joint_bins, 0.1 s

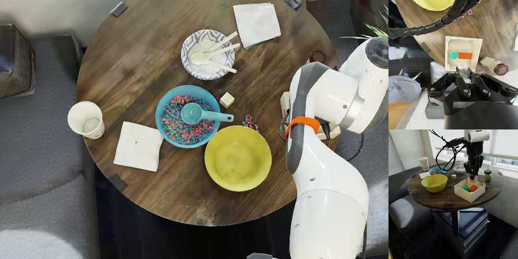R joints -12 26 -17 -90 8 117 55, 619 -300 129, 2 -1 -100, 100 7 1, 29. Camera 299 90 1255, 25 -3 -97, -11 -99 0

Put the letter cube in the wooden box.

128 128 128 127 128 129 127 0
